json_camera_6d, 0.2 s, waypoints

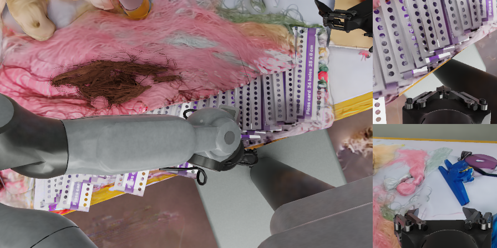R 328 -293 683, -31 -71 63, 89 -46 -9, 89. L 150 90 786, 38 22 90, 89 19 -42, 0. Camera 872, -9 -3 -100
{"right": {"position": [0.328, -0.293, 0.683], "rotation": [-0.351, -0.532, -0.771, 0.885, -0.457, -0.087], "gripper": 0.089}, "left": {"position": [0.150, 0.090, 0.786], "rotation": [0.263, -0.958, 0.119, 0.888, 0.192, -0.418], "gripper": 0.000}}

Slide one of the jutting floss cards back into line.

{"right": {"position": [0.328, -0.293, 0.683], "rotation": [-0.351, -0.532, -0.771, 0.885, -0.457, -0.087], "gripper": 0.089}, "left": {"position": [0.098, 0.122, 0.780], "rotation": [0.265, -0.956, 0.126, 0.888, 0.191, -0.419], "gripper": 0.000}}
